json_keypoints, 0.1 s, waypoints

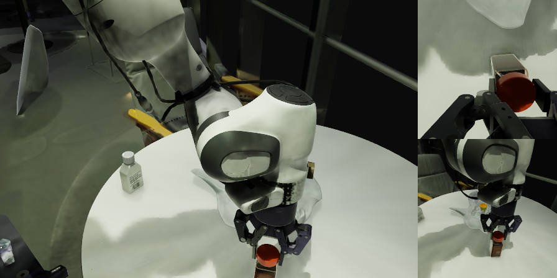R 524 -126 97, 0 0 -100, 50 -87 0, 44. Camera 134 -377 648, 58 62 -53, 73 -68 0
{"arm": {"points": [523.9, -126.0, 216.9, 508.1, -98.5, 96.8, 540.0, -153.8, 96.9]}}

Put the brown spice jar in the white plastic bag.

{"arm": {"points": [520.4, -125.9, 220.5, 515.0, -115.3, 100.5, 526.8, -135.8, 100.5]}}
